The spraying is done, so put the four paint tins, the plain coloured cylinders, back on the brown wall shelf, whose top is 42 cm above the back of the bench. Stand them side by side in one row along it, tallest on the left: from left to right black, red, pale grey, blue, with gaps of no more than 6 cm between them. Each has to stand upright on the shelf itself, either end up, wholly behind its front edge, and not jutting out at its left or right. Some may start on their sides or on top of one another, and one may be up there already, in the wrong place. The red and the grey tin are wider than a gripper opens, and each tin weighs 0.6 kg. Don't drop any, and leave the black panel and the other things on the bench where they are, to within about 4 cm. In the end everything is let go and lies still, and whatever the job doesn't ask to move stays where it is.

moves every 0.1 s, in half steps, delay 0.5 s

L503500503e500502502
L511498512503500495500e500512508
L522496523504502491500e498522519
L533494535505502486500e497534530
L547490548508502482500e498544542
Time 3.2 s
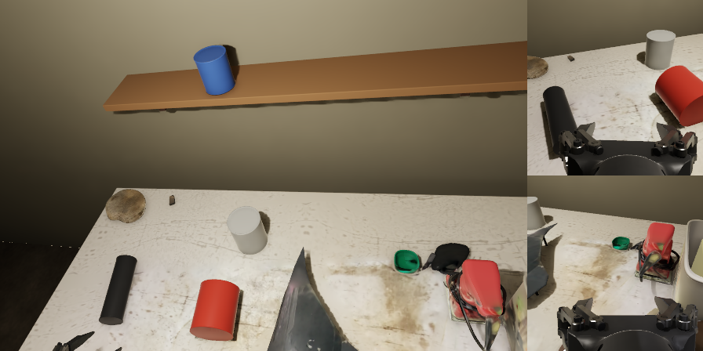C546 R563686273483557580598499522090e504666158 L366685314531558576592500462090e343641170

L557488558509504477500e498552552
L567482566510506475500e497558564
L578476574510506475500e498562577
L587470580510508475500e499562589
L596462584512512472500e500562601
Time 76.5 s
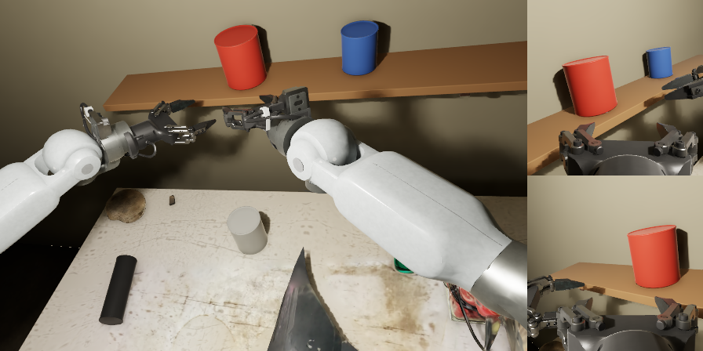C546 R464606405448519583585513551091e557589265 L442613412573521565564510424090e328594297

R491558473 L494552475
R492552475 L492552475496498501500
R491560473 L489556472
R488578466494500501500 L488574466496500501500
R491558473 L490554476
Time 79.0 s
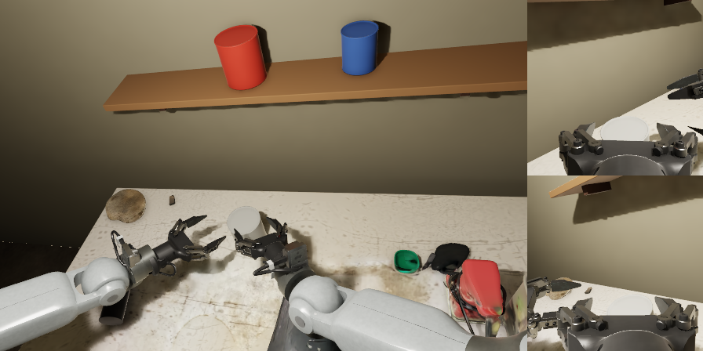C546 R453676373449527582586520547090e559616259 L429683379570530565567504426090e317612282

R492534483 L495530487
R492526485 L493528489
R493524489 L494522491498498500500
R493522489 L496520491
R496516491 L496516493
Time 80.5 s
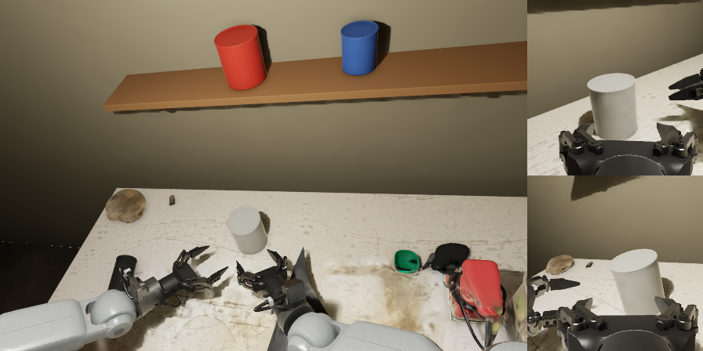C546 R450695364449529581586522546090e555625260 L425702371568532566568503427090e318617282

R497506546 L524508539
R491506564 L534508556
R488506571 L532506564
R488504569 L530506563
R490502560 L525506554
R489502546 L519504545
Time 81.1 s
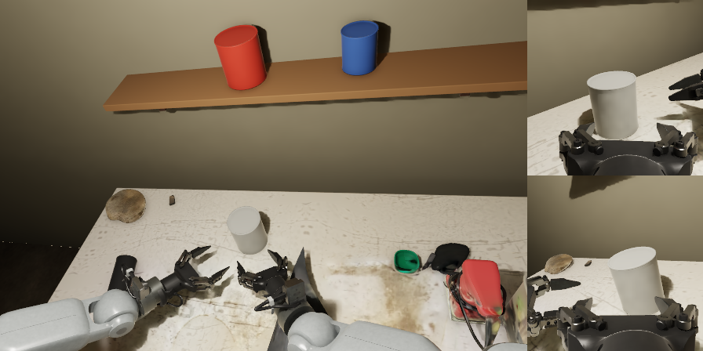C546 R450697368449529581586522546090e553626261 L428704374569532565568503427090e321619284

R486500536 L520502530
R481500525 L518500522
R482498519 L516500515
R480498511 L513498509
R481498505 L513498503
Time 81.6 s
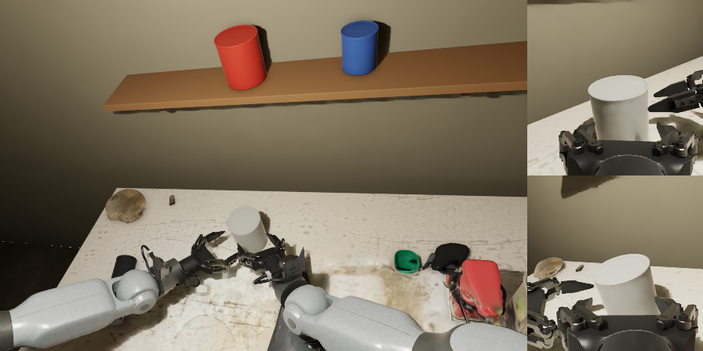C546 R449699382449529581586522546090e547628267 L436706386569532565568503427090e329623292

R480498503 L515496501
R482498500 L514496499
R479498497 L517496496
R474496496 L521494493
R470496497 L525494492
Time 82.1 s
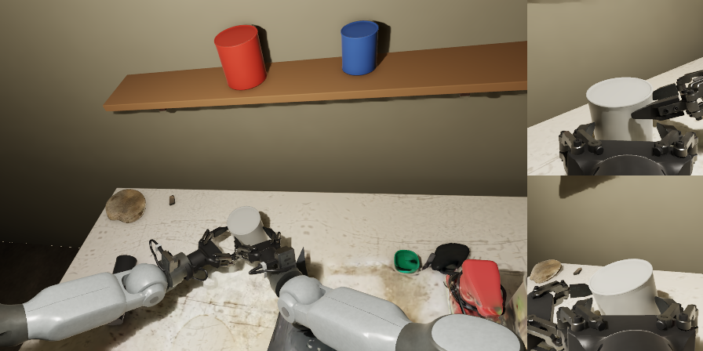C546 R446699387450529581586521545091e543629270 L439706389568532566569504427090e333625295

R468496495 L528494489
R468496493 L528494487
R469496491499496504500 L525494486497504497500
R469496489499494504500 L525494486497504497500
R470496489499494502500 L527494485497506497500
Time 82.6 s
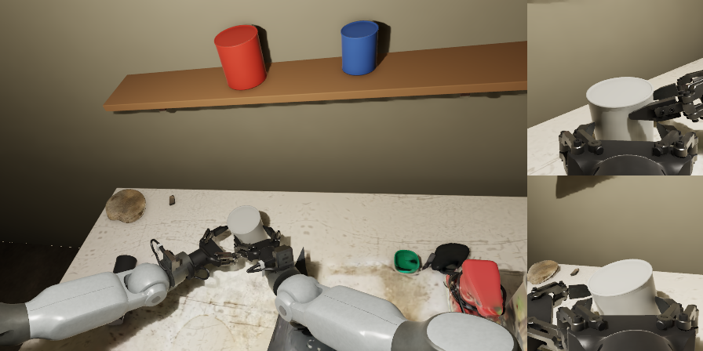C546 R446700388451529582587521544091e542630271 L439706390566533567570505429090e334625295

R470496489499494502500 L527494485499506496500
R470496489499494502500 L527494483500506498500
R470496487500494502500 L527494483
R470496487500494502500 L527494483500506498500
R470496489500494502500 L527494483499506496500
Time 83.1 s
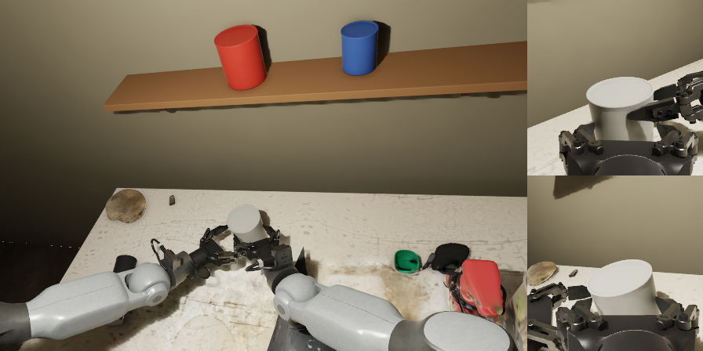C546 R446700389452529582587521544092e541630271 L439706391566533568571504429090e334625295

R470496489499494502500 L527494483499506496500
R470496489499494502500 L527494483499506496500
R470496489500494502500 L527494483499506496500
R470496489500494502500 L527494483499506496500
R472496488500494502500 L527494483499506496500
R472476488 L525474484499506496500
R472456488 L525454484499506496500
R480422493 L532420486499506496500
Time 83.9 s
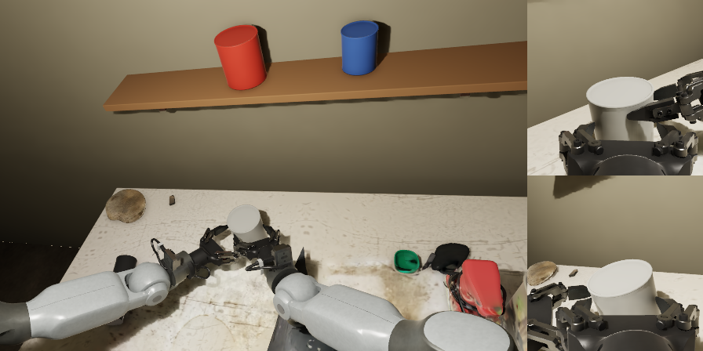C546 R446700389452530582587521544092e542629271 L439707391566533568570504429090e333624295

R490394500 L538394489501506496500
R510374506507498502500 L558376492504504493500
R526370506509496502500 L572374491506504492500
R547376509511496502500 L591380486506506492500
R556380511511498502500 L600386488509506494500
R562384510511498502500 L606390487509506494500
R560382508511496502500 L604390487506506492500
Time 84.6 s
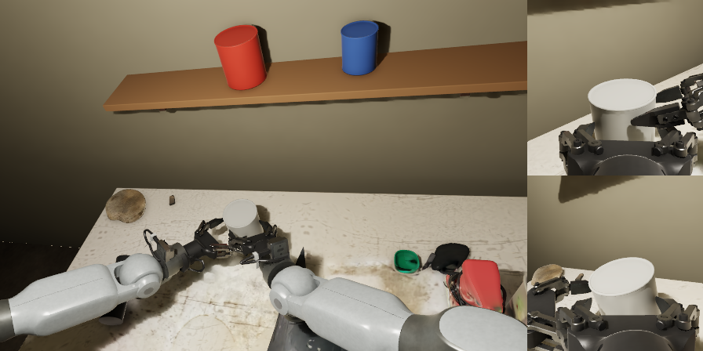C546 R446686387451531581587522544092e547622269 L439692392564535568571505430090e331619295

R560382508511496502500 L604390487506506492500
R560382508513498501500 L604390487509506494500
R560382508513498501500 L601390486509506494500
R557384507511496502500 L601390486507506494500
R555380505511496502500 L599388484507504494500
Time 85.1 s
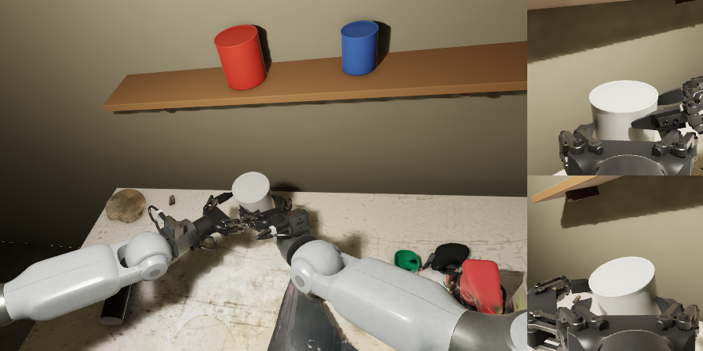C546 R462663389451528582587518546092e558611261 L456668394564530571573507432090e335613300

R553378506511496502500 L597386485507504494500e557486531
R542374504511496502500 L585382486507506494500e552482527
R532370503511496502500 L576378484507506494500
R517364502509494502500 L560372483505506495500
R506362501507494502500 L551370481503506495500
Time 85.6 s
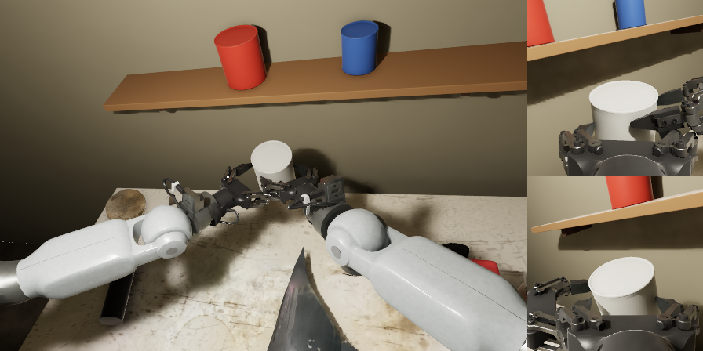C546 R480640391451523584587515547092e566601251 L474645396562525574574511434090e345609307

R494372499507494502500 L538382480503504495500
R487386497507496502500 L532396478503504495500
R482430494504496501500 L527438477501506498500
R483462496504496501500 L525468477501508498500
R480484495 L525490475500508498500
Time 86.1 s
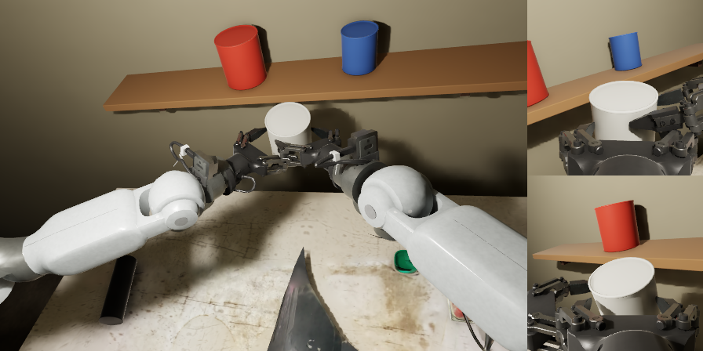C546 R491614393450521584587513548093e570594245 L485619397562522576575512435090e354603312

R480486495 L523492476500508498500
R480486495 L523492476500506498500
R480486495 L523492476500506498500
R480486495 L523492478500508498500
R480486495 L523492478500508498500
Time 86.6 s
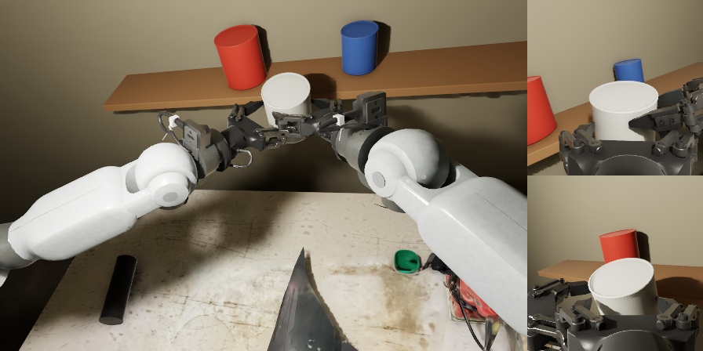C546 R492601393450519585587512548092e570590244 L486607397561520577576513436090e356597314

R480486495 L523492478500508498500
R478486495 L523492476500506498500
R478486495 L523492476500506498500
R478486495 L523490476500506498500
R478486495 L523490478500508498500
R478486495 L523490478500508498500
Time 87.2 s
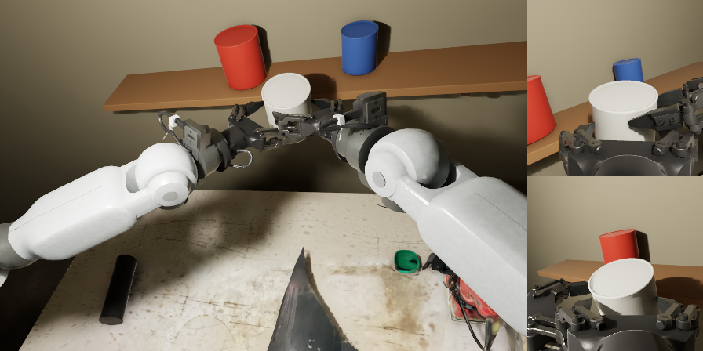C546 R492602393450519585587512548092e570590244 L486607397561521576576513436090e356597314

R480460495 L525464477500506498500
R482434494 L525438477501506498500
R487400513505496503500 L532404496503506495500
R491388531504496501500 L536394512501508496500e530432505
R494418551504496501500 L537424534501506496500e536438506
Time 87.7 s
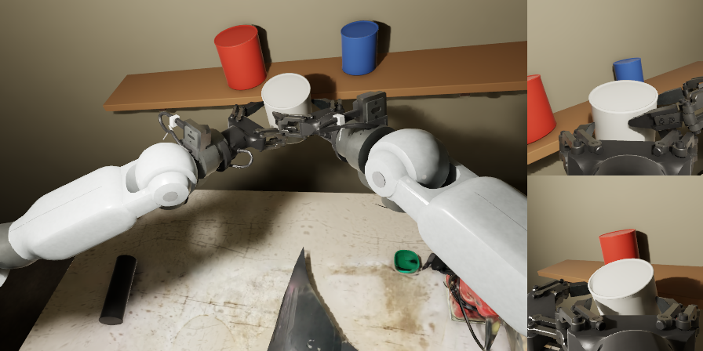C546 R492602393450519585587512548092e570589244 L486607397561521576576513436090e357595314

R493452563505496503500 L536456547503506497500
R494484569 L537488553
R486488543 L528490530
R484488543e472480538 L526490533
R487494557502494500500e462478548 L532494546e545478506
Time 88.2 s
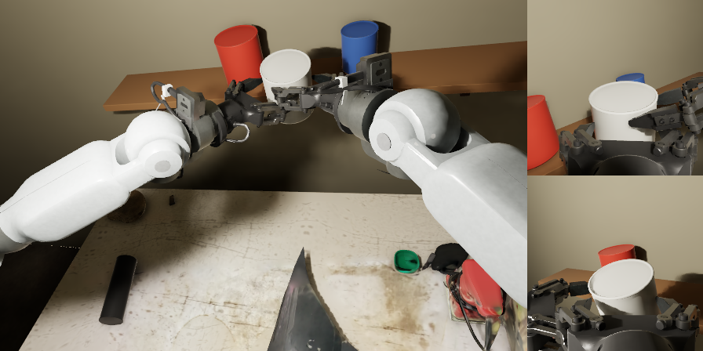C546 R495585399450519585587512548092e567585248 L488590403562520576575512436090e361589315

R492492570 L535498557e555476507
R482486545 L527492535
R483490547 L527494535
R487492559 L532496546
R489494564 L533498550
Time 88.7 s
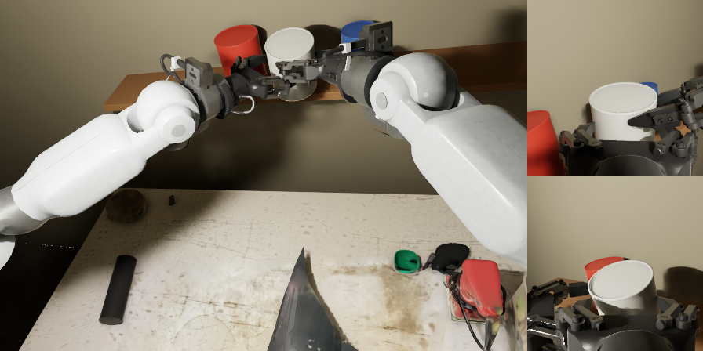C546 R498586413450519584587512548092e560583259 L492591417562521575575512435090e370584316

R482492544 L524498533
R478500530 L524506521
R481506525 L526512514
R483512523 L527516510
R480506519 L524510505
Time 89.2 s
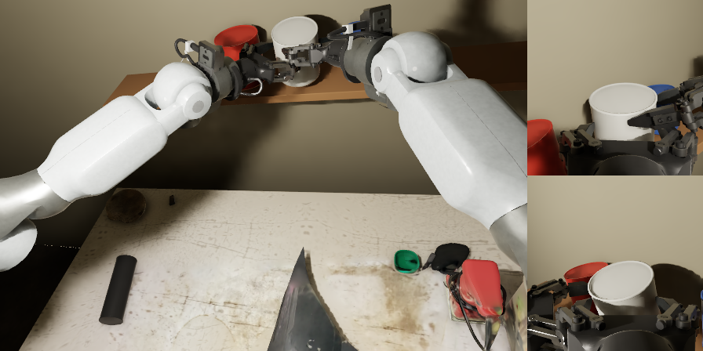C546 R502586428450519584587512549092e551581269 L495592432563520575575513435090e381582317

R479500513 L522504499
R479500507 L523504492
R480500501 L525506486
R481502498 L525506484
R481504498 L524508482
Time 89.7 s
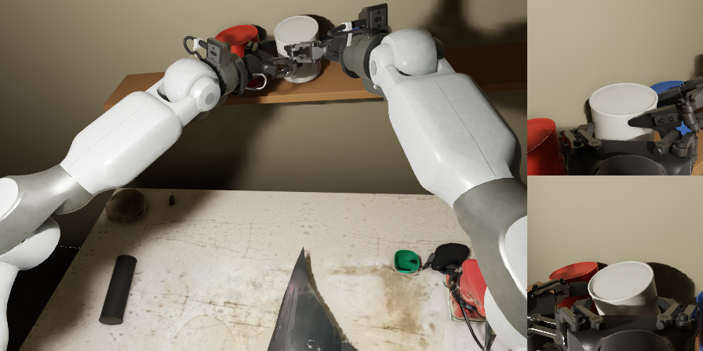C546 R502590435450519584586512549092e545582276 L496595439562520576575512435090e388583318

R481506496 L524512482
R481510496 L526514481
R481506496 L526510481
R481500496 L526502481
R481500496 L526500481
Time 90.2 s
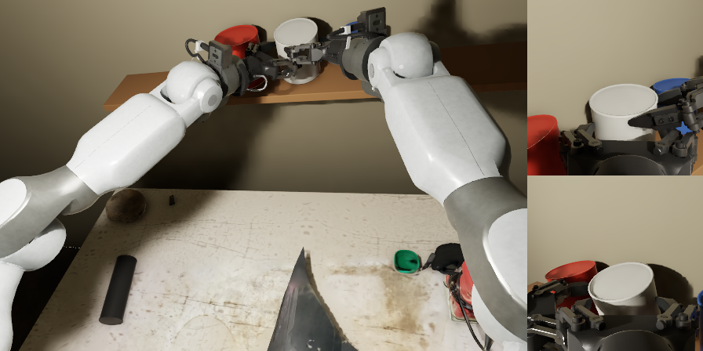C546 R502591436450518584586511549092e543583277 L496597440562520576575513436090e390584318

R481500496 L526500479
R481500496 L526500479
R481500496 L526500481
R481500496 L526500481498506499500
R481500496 L526500479498506499500
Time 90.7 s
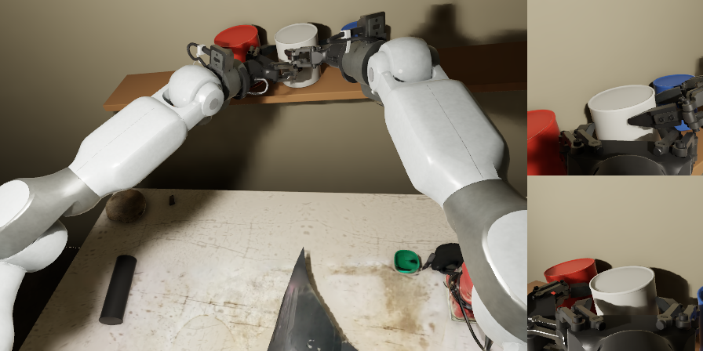C546 R502593436450518585586511549092e543584277 L496599440562520576575512436090e389585318

R481500496 L524500482
R481500496 L524500482
R481500496 L524500482
R481500496 L524500482
R481500496 L524500482
R481500496 L524500482
R488500495 L516502482
R496502493 L510502483
R501502494 L504502485
L505502488
R503502497 L502502491
R508502498 L499502494
R512502497 L495502495
R514504499 L491502498
R515504501 L490502500
R515502501 L491502504
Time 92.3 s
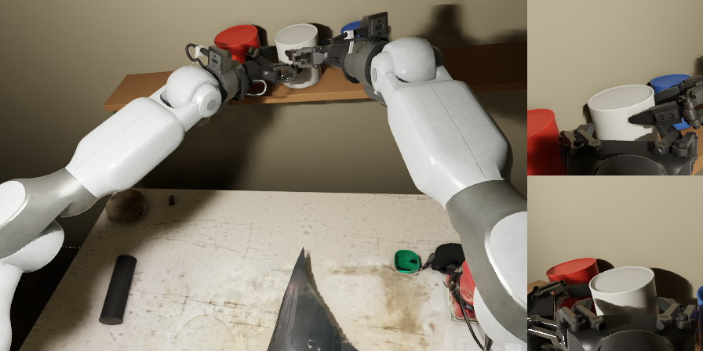C546 R502593435448518584586512550092e544584277 L496599439563520575574512434090e388585318

R513502501 L493500504
R511500502 L491500506
R511500502 L493500506
R511500502 L491500506
R508500500 L493502504
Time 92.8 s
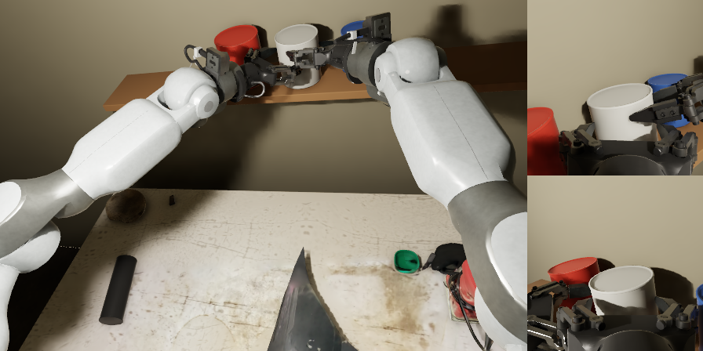C546 R503593435447518583585512551091e544584277 L496599438564520574573512433090e386585318

R508500500 L495500503
R504500501 L497500503
hold
hold
hold
hold
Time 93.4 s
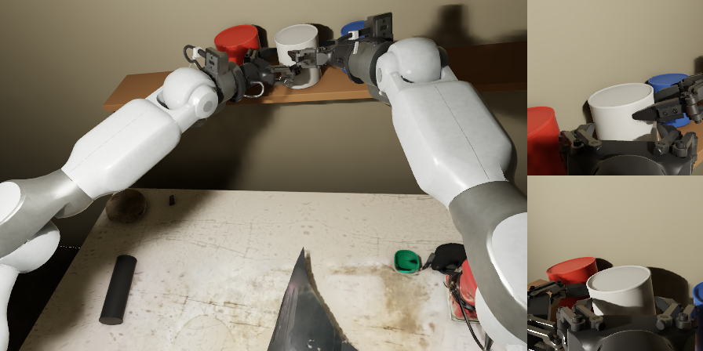C546 R504593435448518583585512551091e544584277 L495599438564520574573511433090e386585318

R499500488 L493498473
R497500478 L488498443
R499496471 L489498422
R501490469 L496496415
R501490471 L494496425
R502490473 L487498429
R502492473 L478502427
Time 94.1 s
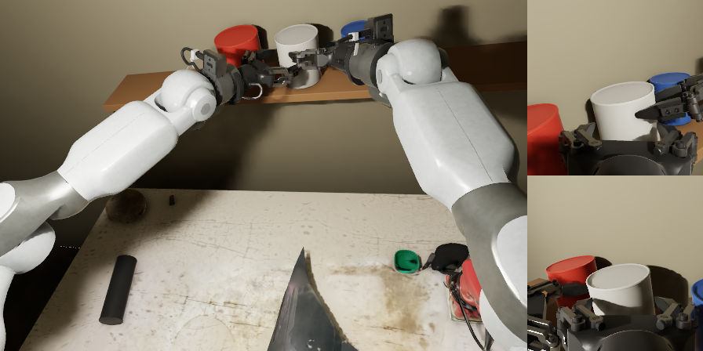C546 R503594433448519583585512551091e546584275 L492600435563520575575511435090e381586318

R501492471 L474504426498500500500
R501492479 L487504446
R503492479 L481512455496500501500
R502492473 L459524458493496504500
R502492467 L445530458491494504500
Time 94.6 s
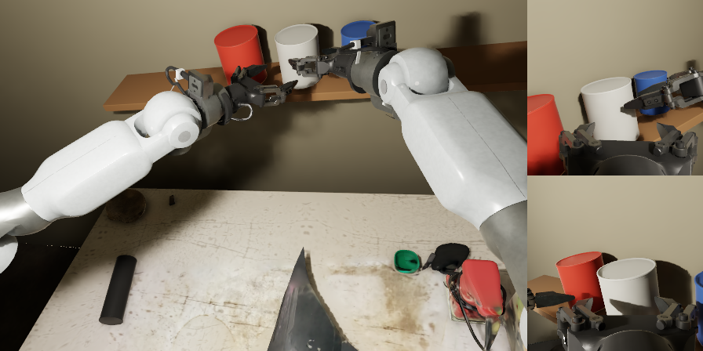C546 R503594426448519583585512551091e552584269 L487600417563520575574511434090e365586315

R505490476 L469520464
R505490476 L469524473494498501500
R503492470 L453534474490494502500
R504494464 L441540475486492503500e456490478
R506494474 L464526478490496502500e471482484
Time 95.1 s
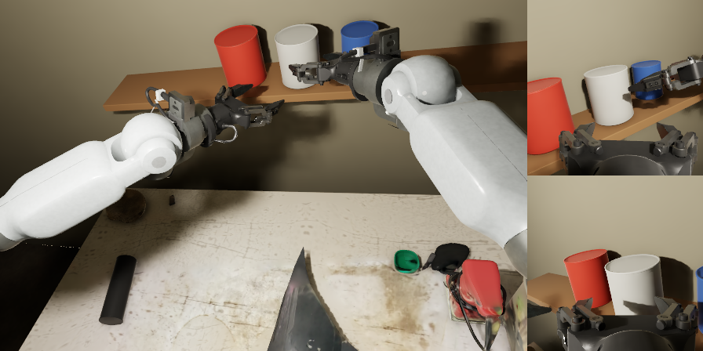C546 R503594420448519583585512551091e557584264 L477604406560525576577509437090e353587312

R506492474 L463524482493494504500
R505492468 L452534479490492502500
R506492464 L441542477488492503500
R506492474 L460532481491494504500
R508492475500502502500 L460532481491494504500e477484483
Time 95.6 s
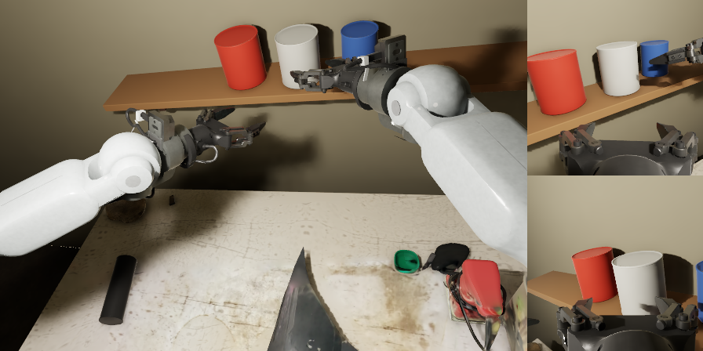C546 R504594413448519583585512551091e562585258 L466611401556532577580505440090e344588307

R509492469500504500500 L452536479488494503500e470482476
R510494465500506500500 L438540480489490505500
R508492473 L459528483493494504500
R511494479502506500500 L464528480490496502500
R518494481501510498500 L450536479486492503500
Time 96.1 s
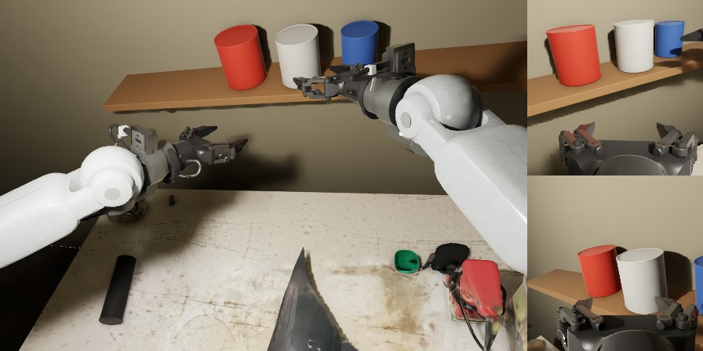C546 R505594407448519584586512550091e566585251 L455619395550541577584502445090e336588303

R515494478500510498500 L440540480487490505500e471486472
R510492483500508500500 L461528483493494504500e481480480
R511492485502508500500 L459526485493494504500
R513494487501510498500 L450536479488492503500
R515494484501510498500 L439540478486490503500
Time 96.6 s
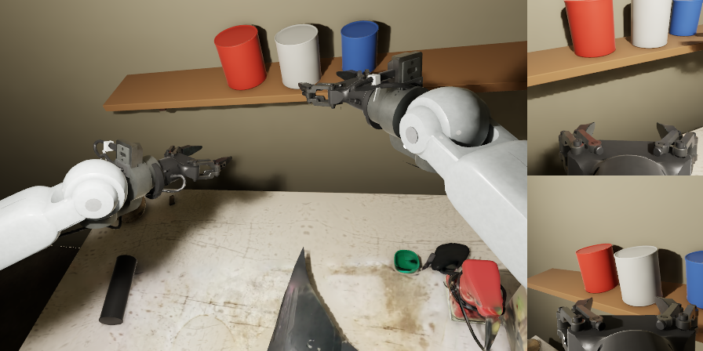C546 R508594401454520587589511545091e569586245 L441628391543550576588498452090e330586298

R509492487500506500500 L461528483490494502500
R510492489500506500500 L461528483490494502500e483488479
R516492488501510498500 L450534479488492503500e480486476
R515494484501512498500 L438540480487490505500
R507494488500508498500 L457528486491494504500
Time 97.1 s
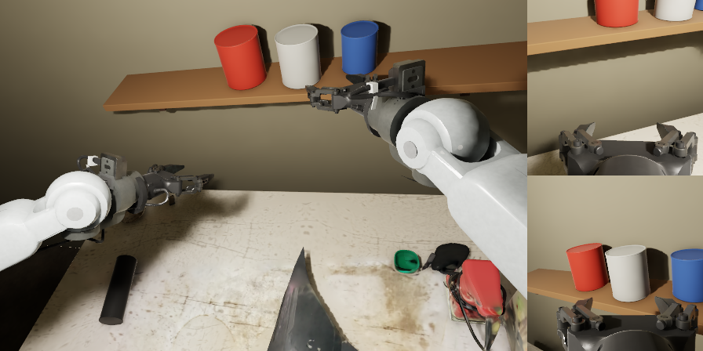C546 R511594398462521590593509537091e571586241 L427637386535558573591496459090e324585292

R507494488500506498500 L459528485490494502500
R513492487501508498500 L450534479488492503500
R515494484501510498500 L439540478486490503500e479494472
R510494489502508500500 L459528483490494502500e487486481
R508494490500508500500 L459526485491494504500
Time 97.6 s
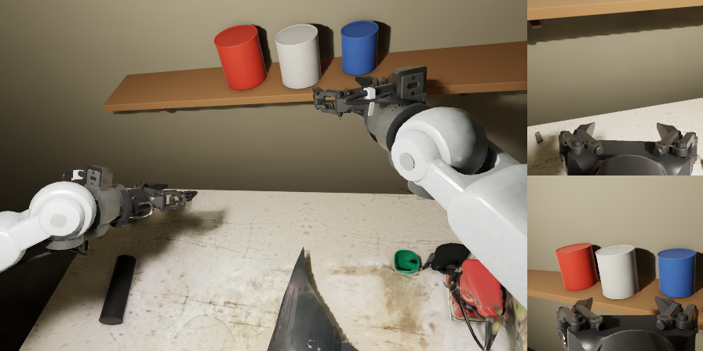C546 R515594395470522593595507529090e572586238 L416644382529566570594495465090e318584286

R513496487500510500500 L450534479488492503500
R513494485501510498500 L439542478486490503500
R510494489501506498500 L457530484490492502500
R510494489500506498500 L459528485490494502500
R516494488500510498500 L448534480488492503500e489494480
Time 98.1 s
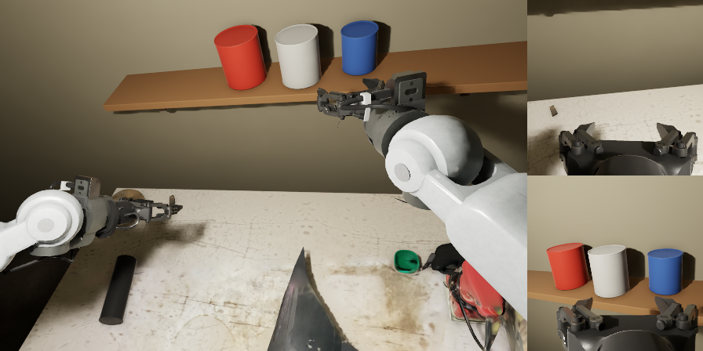C546 R518594393478523595598505521090e572586236 L404652377523573565596494472090e314584280

R513496485501512498500 L437542478486490503500e488492476
R507496488502508500500 L457528486491492504500
R507496488500506500500 L457528486490492502500
R516496488500510498500 L450532481488492503500
R515494486500510498500 L438540480486490503500
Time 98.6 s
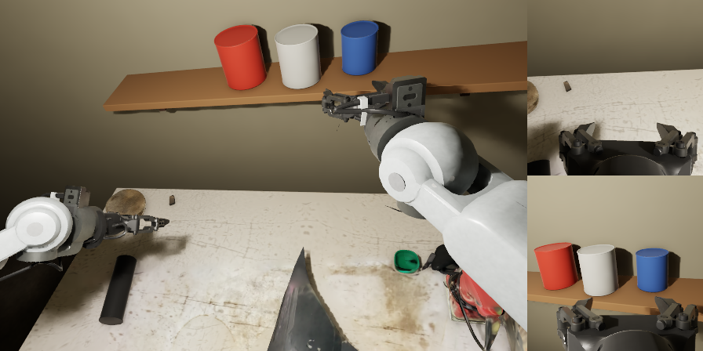C546 R522594390487524596599503513090e573586235 L391661371517580558598494480090e311586275

R506496490500506500500 L458528488490494502500
R510496489501508498500 L455530486490492502500
R513496487501510498500 L448536480488490503500e492494485
R511496485501510498500 L435544477486490503500e491494482
R508496490500506500500 L455526486490494502500
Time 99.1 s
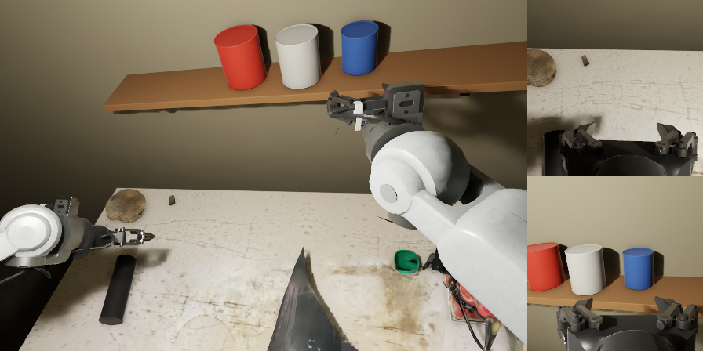C546 R526594387495524597600501505090e573586234 L378668366510585551599495488090e308586271

R508498490500506500500 L455528486490492502500
R514498488500510498500 L448534482488492503500
R511498487500510498500 L435542479487490505500
R504496491 L455526486493492504500
R502496493502504500500 L459526485492494502500
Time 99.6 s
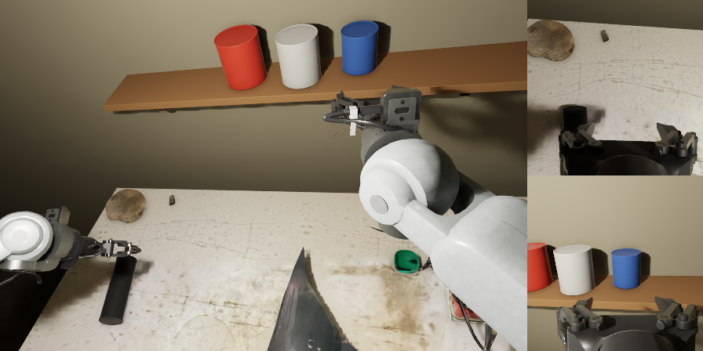C546 R528593385503524597600499497090e573585233 L366676362505590543600497495090e307586267

R506498492500506498500 L455530484490494502500
R504500493 L451530485491492504500
R501498496500504500500 L462522489492494502500
R501498496 L473516490494496501500e508472506
R497498497 L476512494496496501500
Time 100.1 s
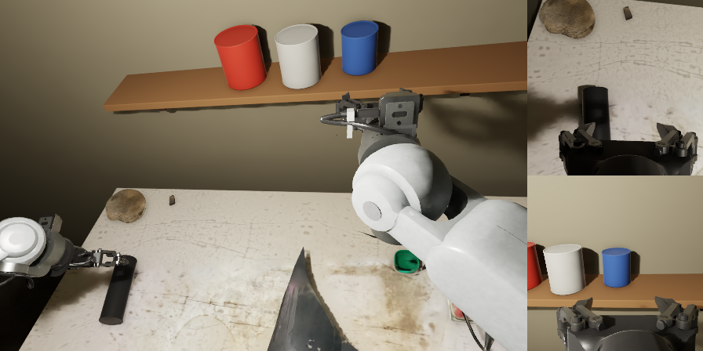C546 R532593382510524597599497490090e573585234 L355684357501593535600499502090e306583265

R499498496500502500500 L480512493496498501500
R501498498 L482512492e511472510
R500498498 L486510495496498501500e516462515
L485506497
R500498498502502500500 L487506497
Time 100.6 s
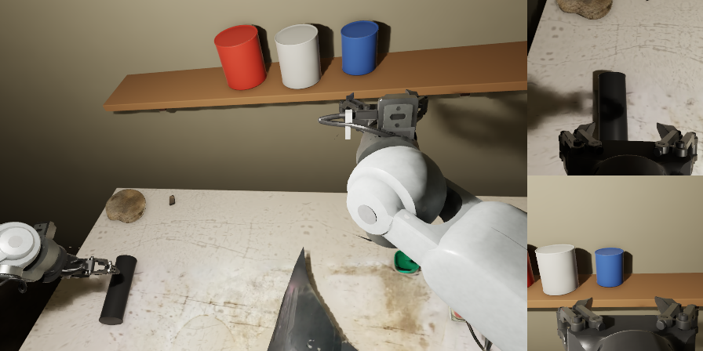C546 R533593381514524596599496487090e573585234 L346689354497595530600501507090e307578266

L488508495498498500500e517466512
R500500498 L491508496e526452521
L485502499
L490504494
L498502499e508488506
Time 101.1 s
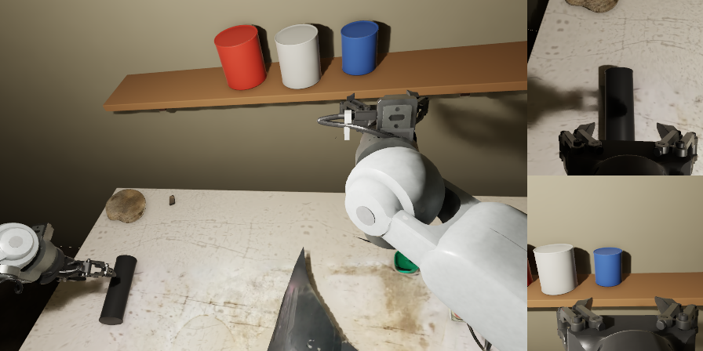C546 R534593381516524596599496485090e573585234 L343691353497596527600501508090e310573268

Le508488508
hold
hold
hold
hold
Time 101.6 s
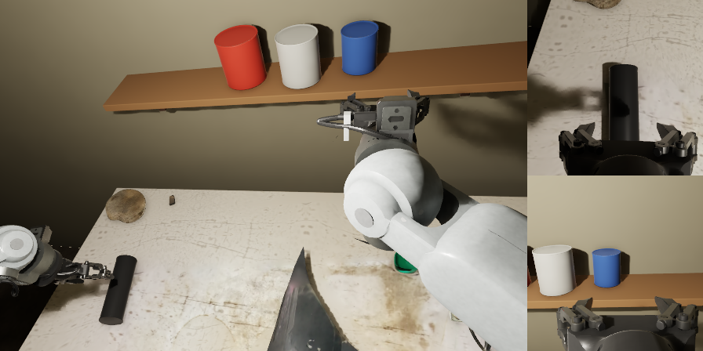C546 R534593380516524596599496484090e573585234 L342692352496596527600501509090e312569270

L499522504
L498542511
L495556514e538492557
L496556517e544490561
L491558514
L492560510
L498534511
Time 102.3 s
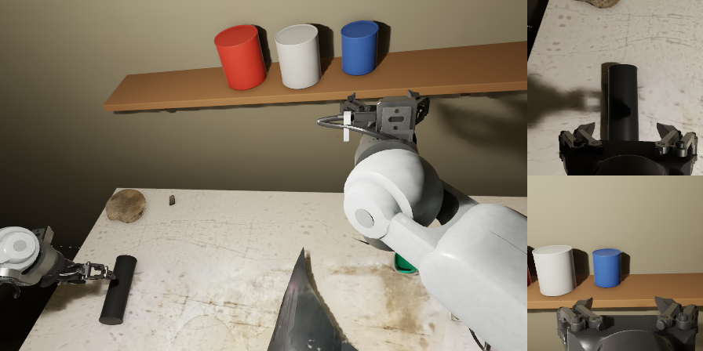C546 R534593380516523596599496484090e573585234 L342696353497596526600501509090e314568273

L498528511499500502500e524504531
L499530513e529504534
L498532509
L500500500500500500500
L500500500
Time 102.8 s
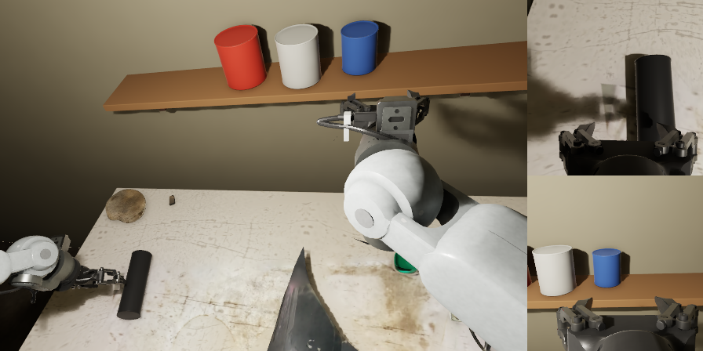C546 R534593380516523596599496484090e573585234 L341709356496596526600501509090e321569284

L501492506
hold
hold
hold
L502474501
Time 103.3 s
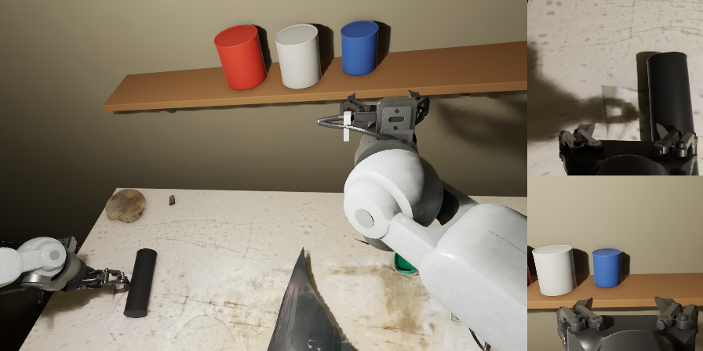C546 R534593380516523596599496484090e573585234 L341711358496596527600502509090e324570288

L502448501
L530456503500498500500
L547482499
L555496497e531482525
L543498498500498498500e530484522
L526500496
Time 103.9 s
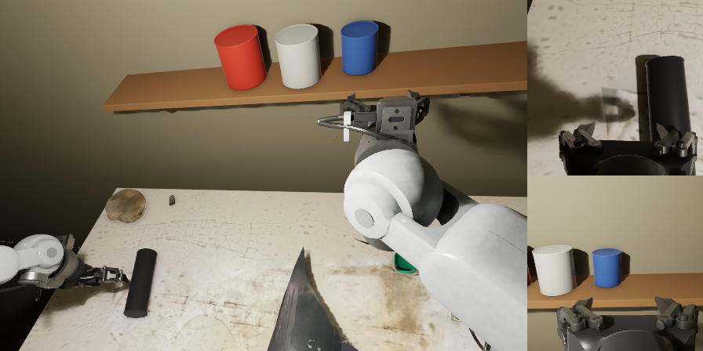C546 R534593380516524596599496484090e573585234 L341706359495596527600502509090e324568287

L517502496
L520502497
L522500499
L518500498
L516500498
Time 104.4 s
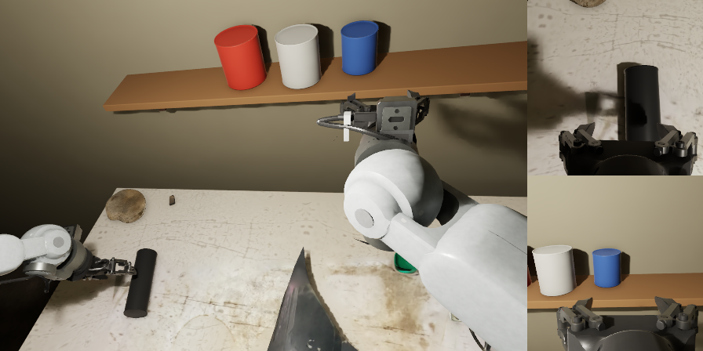C546 R534593380516524596599496484090e573585234 L351704359496596527599501511090e328564289

L516500498
L516500498
L514500499
L510500500498500500500
L506500499
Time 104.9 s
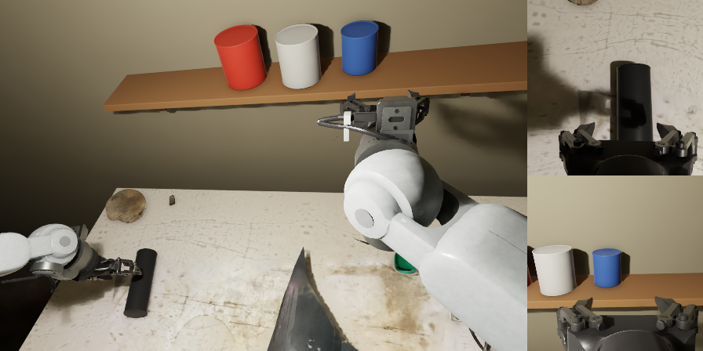C546 R534593380516524596599496484090e573585234 L355704359496596527599501511090e330564290

Le496506499
Le493506498
hold
hold
hold
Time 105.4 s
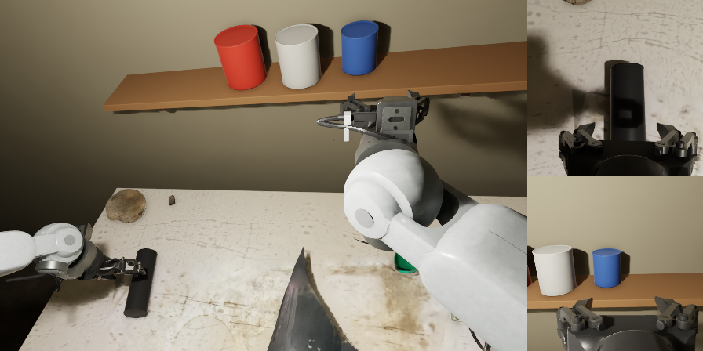C546 R534593380516524596599496484090e573585234 L357703359496596526599502511090e331564291

L499522504
L500542510
L501548512
L501538514
L501530512e501530512
L500522508e495526505
